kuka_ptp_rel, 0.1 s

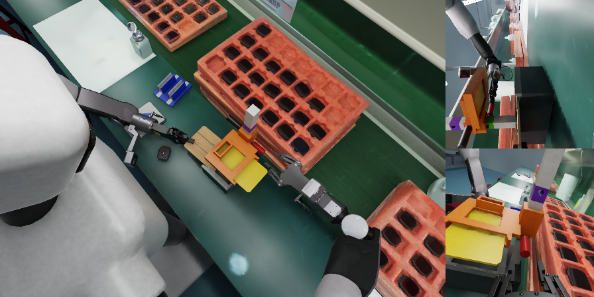R joints 47 53 -78 -65 61 -44 71, 394 -130 154, -5 99 -16, 96 9 26, 32. L joints 2 57 58 -86 70 -17 52, 267 104 69, 44 -90 0, -1 -1 -100, 4. Camera 142 -195 851, 23 26 -94, 75 -66 0

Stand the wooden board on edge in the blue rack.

R: GRIP(32.2)
L: PTP_REL {A1 0.38, A2 1.21, A3 -0.08, A4 1.12, A5 -0.05, A6 -0.69, A7 2.48}
L: GRIP(0.0)
